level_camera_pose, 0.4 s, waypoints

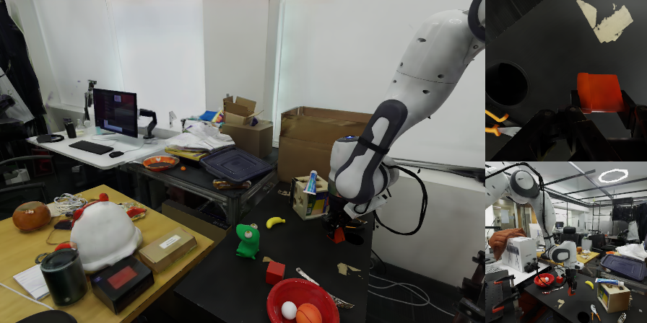R 336 522 665, 9 100 5, -90 10 -43, 41. Camera 610, 1 37 93, 100 -2 0
R584630416509600505410510457041

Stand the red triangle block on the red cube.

R551627398507599508437511423001
